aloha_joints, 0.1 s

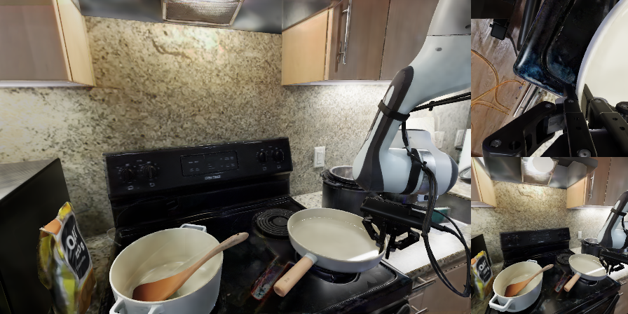R joints 6 4 -31 -163 18 168 26, 313 -173 33, 1 1 -100, 92 38 2, 10. Camera 11 438 464, 86 -44 -26, -46 -89 -3
[0.101, 0.075, -0.545, -2.850, 0.319, 2.937, 0.446, 0.12]

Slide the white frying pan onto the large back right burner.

[0.123, 0.028, -0.578, -2.833, 0.182, 2.887, 0.594, 0.00]
